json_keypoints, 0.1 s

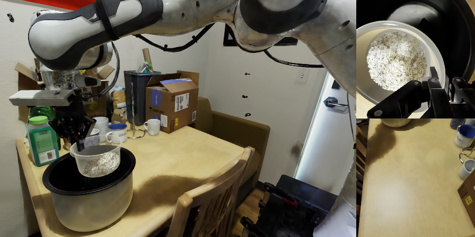R 652 332 191, -8 -4 -100, 83 56 -9, 13. Camera 137 500 454, 60 -73 -32, -76 -65 6
{"arm": {"points": [661.7, 336.9, 310.8, 638.4, 322.7, 192.7, 666.1, 341.3, 189.8]}}

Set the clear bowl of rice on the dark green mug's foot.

{"arm": {"points": [659.4, 333.9, 295.6, 644.4, 323.8, 176.6, 661.0, 334.9, 175.2]}}
